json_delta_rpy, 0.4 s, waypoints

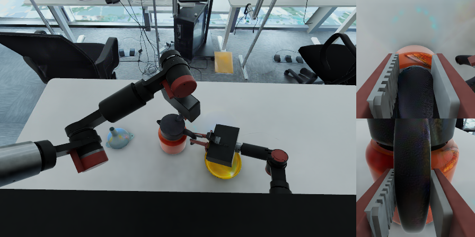R 390 -65 121, 34 90 -28, 94 -35 0, 21. L 461 -20 179, 12 -14 -98, -73 -69 1, 22. Base. Head 0 60. Camera 109 3 734, 52 0 -86, 1 -100 1

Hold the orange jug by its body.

{"right": {"position": {"x": 0.2, "y": -0.7, "z": -0.6}, "rotation": {"roll": 0.0, "pitch": 0.3, "yaw": -0.1}, "grip": 0.00}, "left": {"position": {"x": -24.8, "y": -15.4, "z": 0.0}, "rotation": {"roll": 0.1, "pitch": -0.2, "yaw": -27.9}, "grip": 0.00}, "head": {"pan": 0.0, "tilt": -0.1}}
